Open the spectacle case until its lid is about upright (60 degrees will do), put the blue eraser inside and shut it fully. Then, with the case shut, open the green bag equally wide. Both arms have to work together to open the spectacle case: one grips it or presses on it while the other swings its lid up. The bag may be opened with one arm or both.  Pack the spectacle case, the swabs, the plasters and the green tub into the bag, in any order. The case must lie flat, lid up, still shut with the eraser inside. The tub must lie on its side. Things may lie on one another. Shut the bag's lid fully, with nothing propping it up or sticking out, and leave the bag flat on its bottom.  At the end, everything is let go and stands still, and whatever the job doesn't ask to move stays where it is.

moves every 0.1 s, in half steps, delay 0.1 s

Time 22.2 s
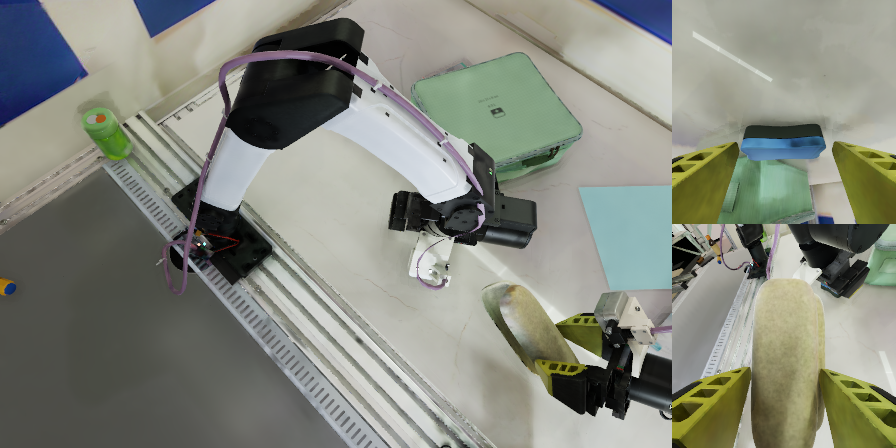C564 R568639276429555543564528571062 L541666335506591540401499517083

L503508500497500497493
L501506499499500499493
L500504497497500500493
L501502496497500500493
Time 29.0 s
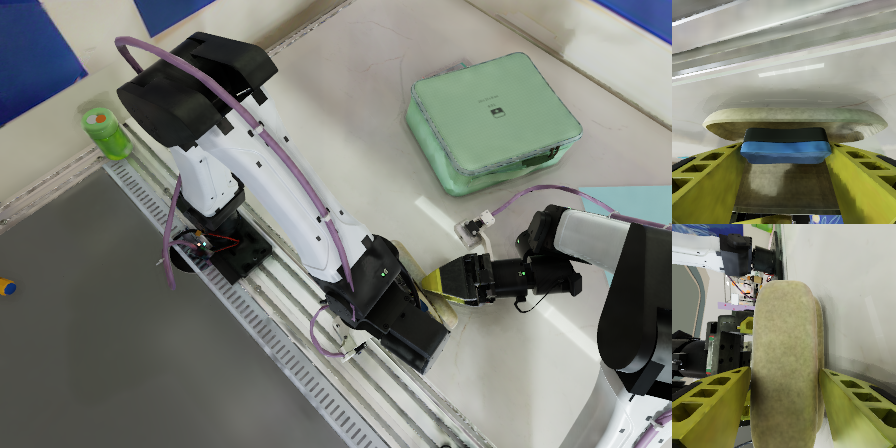C564 R534656302404529498529594518062 L528663298542587525445502584070

R500504497 L492514506502500504514
R500504497 L499506501501500501509
R501504499
R501504499
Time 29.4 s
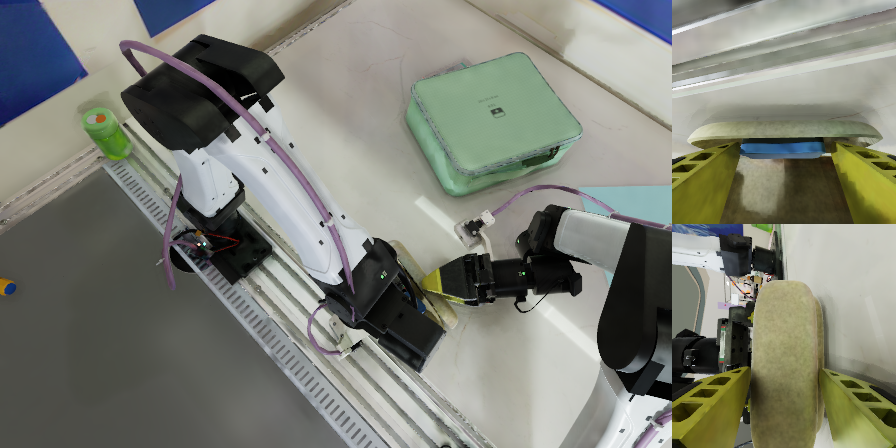C564 R534656302404529498529594518062 L527665299541587526445500584083

R500504497
R500504497
R500504497
R501504499 L497484494
R500504497 L490470490
R501504499 L476450482
R500504497 L465430475
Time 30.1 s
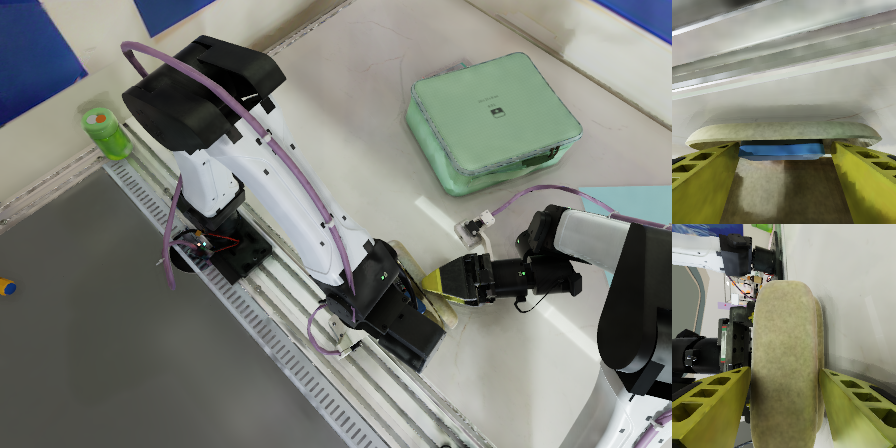C564 R534656302404529498529594518062 L527664299540588527446499584083

R501504499 L461424474
R500504497 L463426481498496496500
R501504499 L472446495500492497500
R500504497 L479462505501492499500
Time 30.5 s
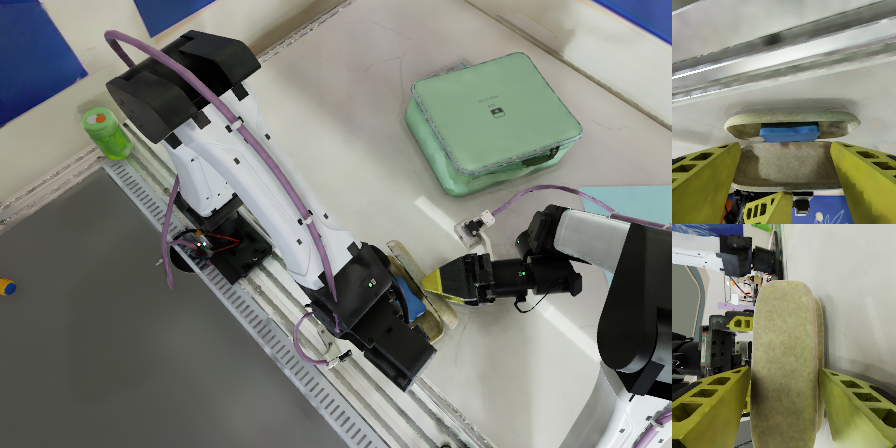C564 R534656302404529498529594518062 L522657294540588525447500585083

R500504497 L486470506500494497500
R501504499 L490472504500496494500
R500504497 L493472502500496494500
R500504497 L493472502500496494500
